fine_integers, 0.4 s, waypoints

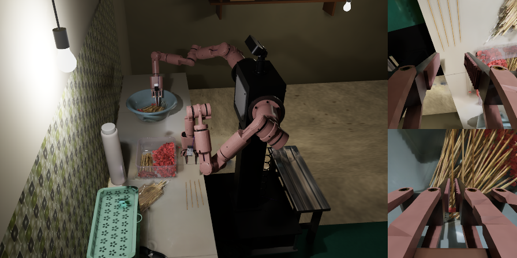R 480 -561 55, 1 43 -90, 100 -1 0, 7. L 317 217 166, -4 -18 -98, 98 -21 0, 38. Camera 444 1559 1282, -8 -82 -56, -99 10 0
47985,-56108,5471,-19869,-19638,-4575,673,31723,21702,16600,23455,19017,-2164,3821

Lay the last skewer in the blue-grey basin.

47811,-57288,8930,-19817,-19634,-4571,6543,31716,21791,16586,23493,19009,-2135,3988
